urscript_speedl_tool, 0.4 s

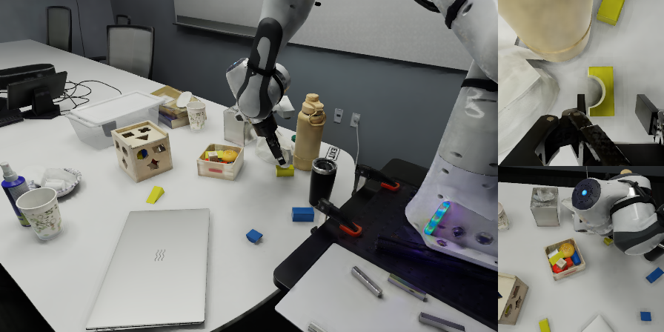R 116 528 903, 44 90 3, 7 0 -100, 54. Camera 599, 1 53 85, 100 -1 0

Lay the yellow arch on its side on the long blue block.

speedl(in_tool([-0.024, -0.007, 0.039, 0.00, 0.00, -0.03]), a=5)
rq_move(85)
